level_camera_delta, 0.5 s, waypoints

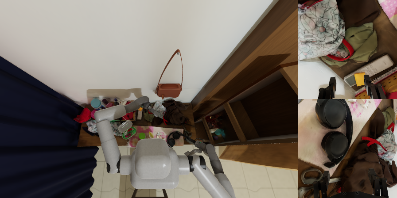R 300 1210 104, -55 71 45, -54 -71 46, 72. L -28 1160 361, 11 99 8, -62 13 -77, 51. Camera 1323, -2 93 37, 100 2 0

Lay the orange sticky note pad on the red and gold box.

R500500500500500500501 L415601545497482522501
